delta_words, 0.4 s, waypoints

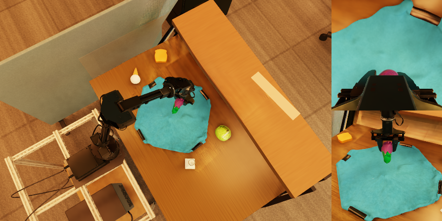R 64 930 313, -2 100 0, 83 1 -56, 34. Camera 986, 0 96 28, 100 0 0

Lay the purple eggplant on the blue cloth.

R right 14 down 3 near 63 tipaway 1 tipright 1 close 34
